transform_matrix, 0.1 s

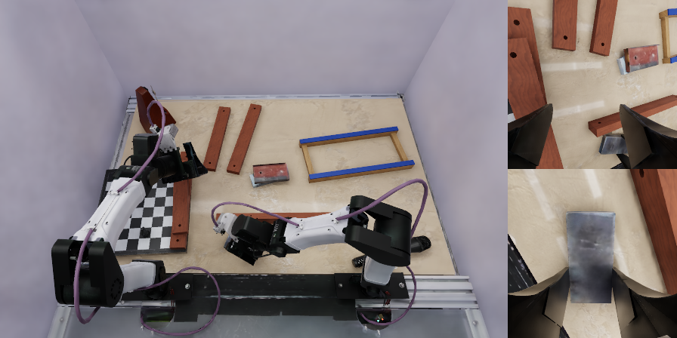R 117 50 18, 23 52 -82, 92 -39 1, 51. L 314 213 150, 61 -39 -69, -8 -89 44, 83. Camera -159 -1 963, 51 2 -86, 0 -100 -3
right matrix: 0.315 0.921 0.231 0.117 0.759 -0.391 0.522 0.050 0.570 0.011 -0.821 0.018; gripper: 0.051
left matrix: 0.789 -0.080 0.609 0.314 0.214 -0.893 -0.395 0.213 0.575 0.442 -0.688 0.150; gripper: 0.083

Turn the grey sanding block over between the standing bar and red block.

right matrix: 0.316 0.921 0.228 0.117 0.718 -0.389 0.577 0.056 0.620 -0.018 -0.784 0.045; gripper: 0.010
left matrix: 0.790 -0.078 0.608 0.314 0.216 -0.893 -0.395 0.213 0.574 0.444 -0.688 0.150; gripper: 0.082
